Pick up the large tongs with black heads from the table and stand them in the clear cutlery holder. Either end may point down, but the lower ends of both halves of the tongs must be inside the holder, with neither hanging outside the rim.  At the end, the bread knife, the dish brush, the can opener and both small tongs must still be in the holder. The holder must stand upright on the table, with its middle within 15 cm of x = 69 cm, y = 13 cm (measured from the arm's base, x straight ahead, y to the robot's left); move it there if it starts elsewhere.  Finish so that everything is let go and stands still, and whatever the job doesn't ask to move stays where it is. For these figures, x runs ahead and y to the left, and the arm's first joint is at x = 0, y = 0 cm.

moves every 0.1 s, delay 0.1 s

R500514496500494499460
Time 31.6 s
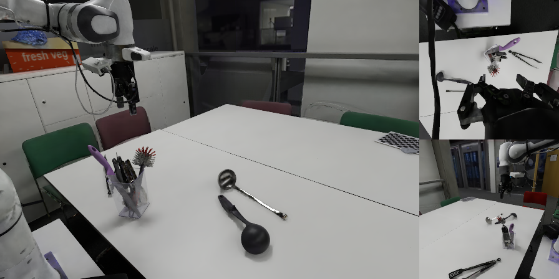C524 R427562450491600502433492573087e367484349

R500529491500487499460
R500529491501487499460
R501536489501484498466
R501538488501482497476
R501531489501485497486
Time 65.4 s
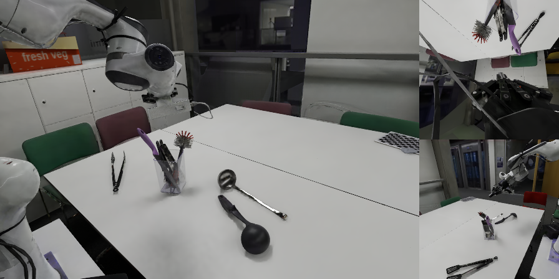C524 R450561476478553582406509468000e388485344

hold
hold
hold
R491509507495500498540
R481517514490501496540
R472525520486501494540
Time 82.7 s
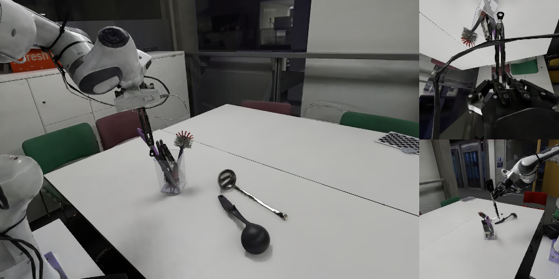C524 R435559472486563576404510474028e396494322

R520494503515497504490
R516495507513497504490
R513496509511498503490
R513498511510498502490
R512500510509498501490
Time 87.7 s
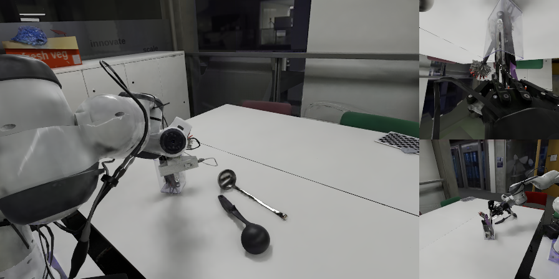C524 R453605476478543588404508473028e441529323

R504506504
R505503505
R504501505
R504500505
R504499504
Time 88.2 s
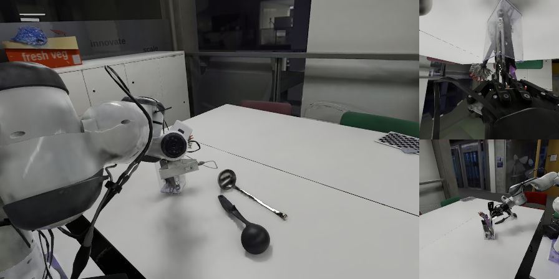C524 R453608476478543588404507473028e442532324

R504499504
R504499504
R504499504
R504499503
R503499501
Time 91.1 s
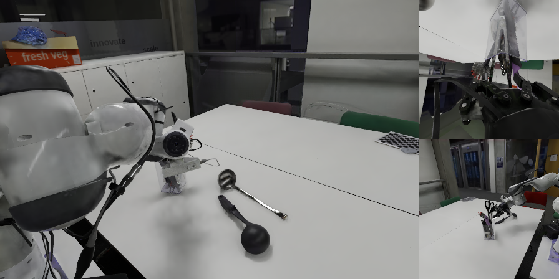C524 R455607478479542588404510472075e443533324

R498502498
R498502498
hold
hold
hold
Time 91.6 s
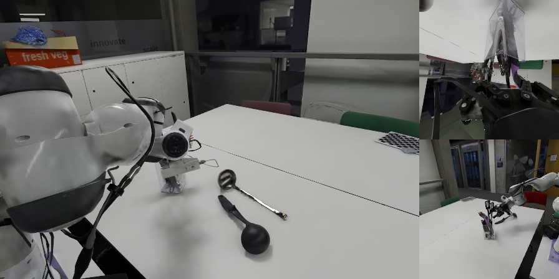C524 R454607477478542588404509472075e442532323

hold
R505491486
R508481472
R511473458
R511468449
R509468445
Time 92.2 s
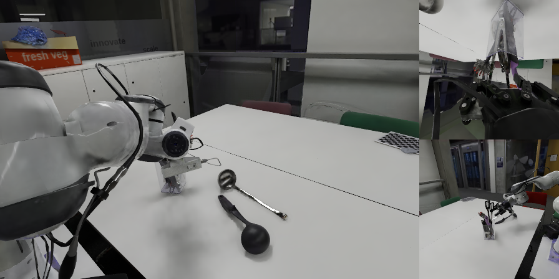C524 R458601468480541589404511473075e436529316

R507470446
R502480463497499501500
R499490480497499501500
R496498494497499501500
R495500502
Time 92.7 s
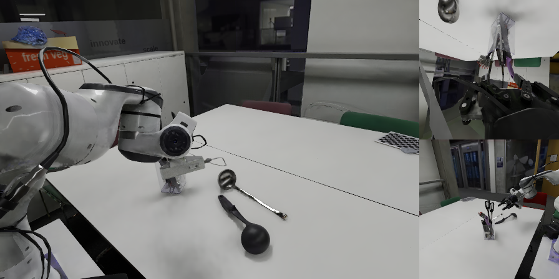C524 R460593454481542589404511474075e422521305

R497499504
R499498504
R500498503
R501498503
R502498502
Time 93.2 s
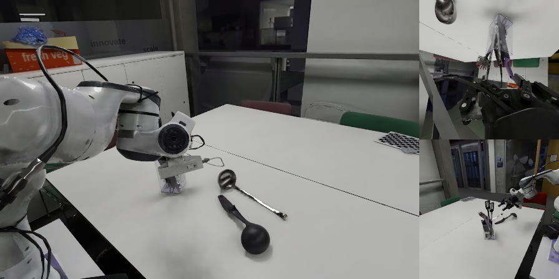C524 R459593455479543588404509473075e422520306

R503498501
R503499501
R502500500
hold
hold
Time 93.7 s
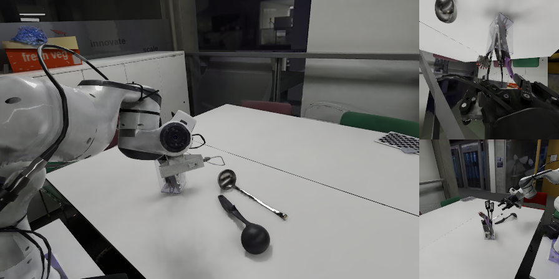C524 R460593455479543588404509473075e422520306

hold
hold
hold
hold
hold
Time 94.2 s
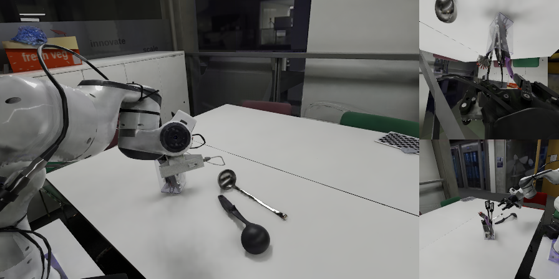C524 R460593455479543588404509473075e422520306

hold
hold
hold
hold
hold
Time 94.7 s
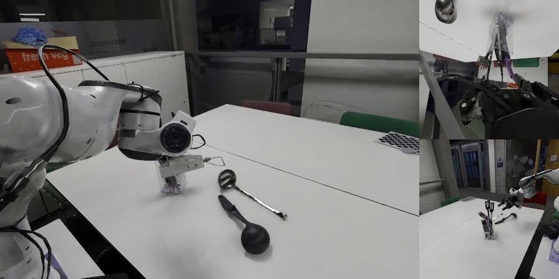C524 R460593455479543588404509473075e422520306

done
